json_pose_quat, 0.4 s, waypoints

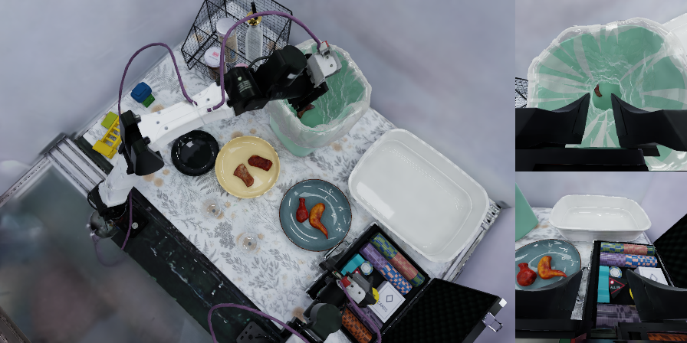R 327 -319 89, 98 -8 -16, -7 -99 11, 91. L 580 63 234, 79 -33 -52, -43 -90 -10, 42. Camera 188 -95 963, 18 16 -97, 66 -75 0
{"right": {"position": [0.327, -0.319, 0.089], "rotation": [0.062, 0.761, 0.009, 0.646], "gripper": 0.091}, "left": {"position": [0.580, 0.063, 0.234], "rotation": [0.068, 0.844, -0.218, 0.485], "gripper": 0.042}}

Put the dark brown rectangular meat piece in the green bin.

{"right": {"rotation": [0.062, 0.760, 0.009, 0.647]}, "left": {"position": [0.510, 0.092, 0.317], "rotation": [0.088, 0.836, -0.263, 0.474], "gripper": 0.074}}
